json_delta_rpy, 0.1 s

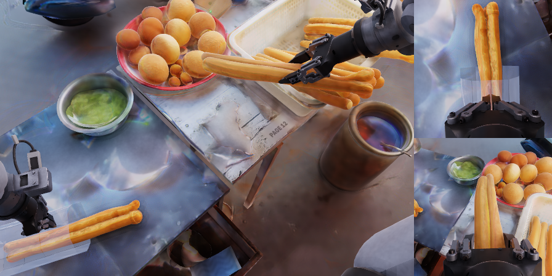R 368 -457 332, 58 24 -78, 40 -92 1, 52. L 525 126 105, -2 -2 -100, -91 41 0, 3. Camera 135 -12 856, 37 -34 -86, -67 -74 0

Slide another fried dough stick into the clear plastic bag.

{"right": {"position": {"x": 0.8, "y": 13.7, "z": -4.0}, "rotation": {"roll": 0.1, "pitch": 0.2, "yaw": 1.3}, "grip": 0.54}, "left": {"grip": 0.00}}
